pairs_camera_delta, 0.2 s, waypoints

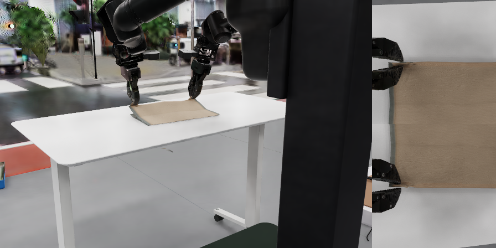R 31 -128 1756, -27 90 35, -50 -44 74, 9. L -219 -92 1610, 3 85 52, 51 44 -74, 9. Camera 378, 0 -97 -25

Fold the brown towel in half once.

R: position x=+0 y=+1 z=-2 rotation rx=-0.2 ry=-0.1 rz=+0.0 grip=+40 | L: rotation rx=+0.0 ry=+0.1 rz=-0.1 grip=+38
